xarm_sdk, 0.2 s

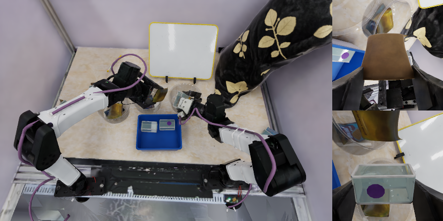R 326 -133 143, 62 75 -22, 68 -38 63, 74. L 335 -23 184, 48 -51 -72, 53 -48 70, 68. Camera -123 -47 864, 49 -2 -87, -5 -100 0
right.set_servo_cartesian([325.5, -133.3, 143.1, 109.6, -48.4, 125.6])
right.set_gripper_position(721)
left.set_servo_cartesian([334.9, -22.7, 184.4, 135.7, 2.1, 45.8])
left.set_gripper_position(658)

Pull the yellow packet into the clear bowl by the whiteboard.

right.set_servo_cartesian([326.9, -134.3, 137.2, 123.4, -53.4, 104.4])
right.set_gripper_position(329)
left.set_servo_cartesian([353.0, 2.2, 164.4, 145.0, -3.7, 45.0])
left.set_gripper_position(632)
